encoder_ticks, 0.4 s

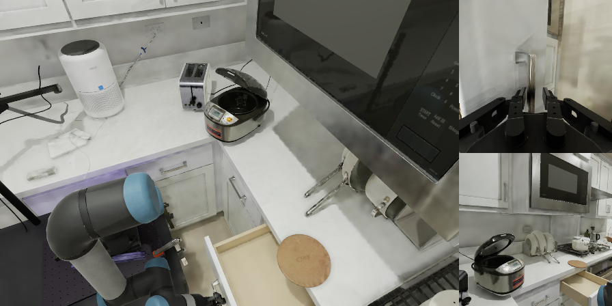R joints -272 -55 141 -175 -48 -1, 282 -385 -162, 66 -3 -75, -75 1 -66, 29. Camera 204 -655 927, 29 63 -72, 91 -42 0
-1052,1419,3649,57,1497,2032,29

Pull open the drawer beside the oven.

-1065,1405,3657,75,1495,2017,29
